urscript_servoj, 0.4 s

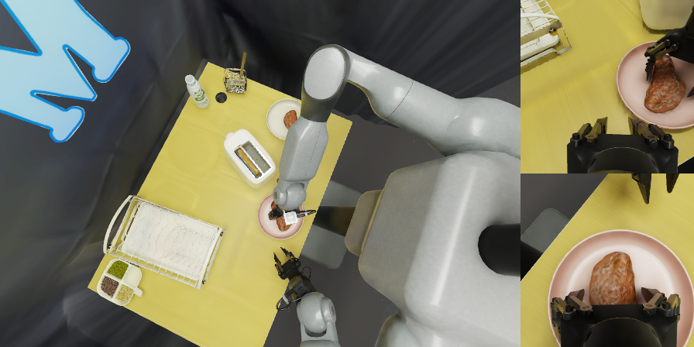R joints 25 81 -102 101 48 -29 -23, 245 96 20, -17 24 -96, 80 60 1, 89. L joints 86 -1 10 -136 -64 13 -34, 217 232 81, 46 -22 -86, -46 -89 -1, 35. Camera 364 87 953, 6 -14 -99, -91 -41 0
servoj([0.4319, 1.4170, -1.7738, 1.7664, 0.8359, -0.5004, -0.3940]) # right
rq_move(0) # right
servoj([1.5084, -0.0163, 0.1799, -2.3711, -1.1254, 0.2300, -0.5867]) # left
rq_move(155) # left

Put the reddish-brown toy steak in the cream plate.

servoj([0.4317, 1.4141, -1.7725, 1.7646, 0.8287, -0.4964, -0.4026]) # right
rq_move(17) # right
rq_move(152) # left
